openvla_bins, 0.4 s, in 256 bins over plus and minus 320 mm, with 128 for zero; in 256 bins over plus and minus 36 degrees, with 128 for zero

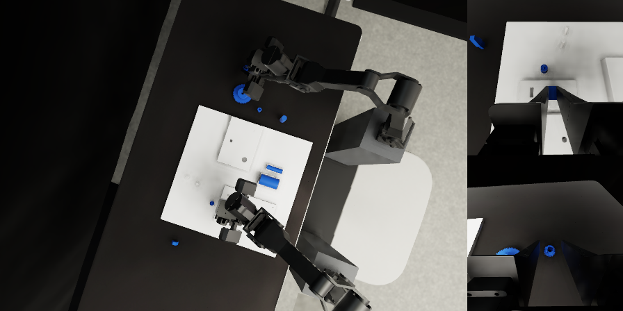R 43 -280 1164, -67 -29 69, 43 -90 3, 36. L -21 153 1144, -50 -13 86, 31 -95 3, 9. Camera 1196, 0 -4 -100

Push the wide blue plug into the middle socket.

128 128 128 128 128 128 104 128 129 130 128 128 128 0
